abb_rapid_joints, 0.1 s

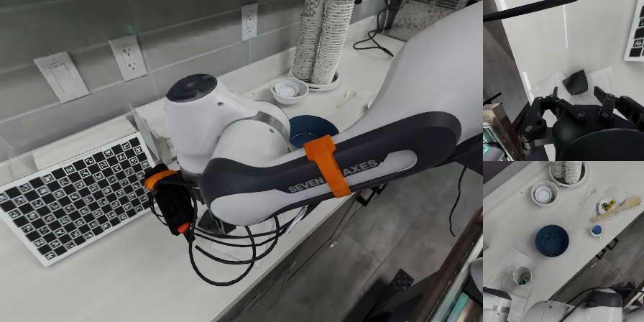R joints 52 38 -13 -87 8 123 133, 531 468 57, 0 -1 -100, 100 -9 0, 87. Camera 268 600 567, 52 -42 -74, -63 -78 0
MoveAbsJ [52.2,38.0,-13.2,-86.8,7.8,123.2,133.4], vmax, fine, tool0;
g_MoveTo 87.0;

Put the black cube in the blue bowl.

MoveAbsJ [51.6,40.3,-12.7,-86.3,8.5,125.4,133.0], vmax, fine, tool0;
g_MoveTo 87.8;
